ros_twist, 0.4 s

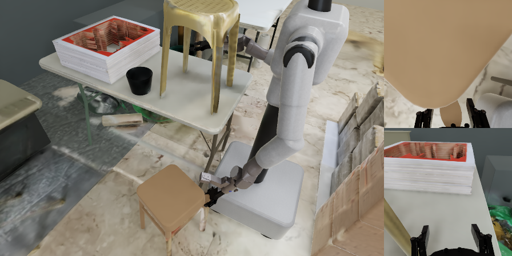R 570 -235 868, 95 16 -27, 16 -99 0, 70. L 164 359 375, 48 23 -85, 38 -93 -3, 54. Camera 2 953 1483, 30 -65 -70, -89 -46 5

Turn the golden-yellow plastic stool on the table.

right_twist: {linear: {x: 0.000, y: 0.000, z: 0.000}, angular: {x: 0.00, y: 0.00, z: 0.00}}
right_gripper: {position: 0.070}
left_twist: {linear: {x: -0.002, y: 0.000, z: -0.002}, angular: {x: 0.01, y: 0.00, z: 0.01}}
left_gripper: {position: 0.056}
